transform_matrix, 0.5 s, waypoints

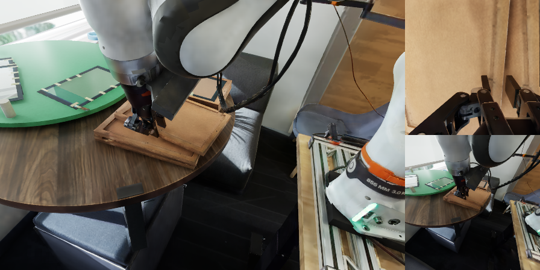R 503 129 55, -3 -30 -95, 8 95 -30, 26. Camera 295 485 391, 21 -74 -65, -93 -36 12
matrix: -0.996 0.082 -0.030 0.503 0.087 0.949 -0.303 0.129 0.004 -0.304 -0.953 0.055; gripper: 0.026

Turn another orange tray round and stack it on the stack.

matrix: -0.996 0.090 -0.026 0.506 0.093 0.950 -0.297 0.131 -0.002 -0.298 -0.954 0.051
